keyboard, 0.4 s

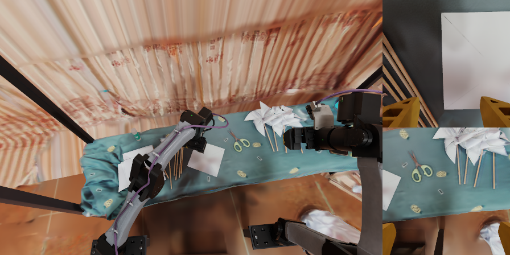R 357 512 256, -2 88 48, 100 -1 7, 93. L 6 773 334, 1 100 1, 94 -1 -35, 52. Camera 835, -1 87 50, 100 1 0

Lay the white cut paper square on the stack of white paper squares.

R> a26 f56 w30 k6 q6 l2 x5 L> a2 f40 w1 k1 x17
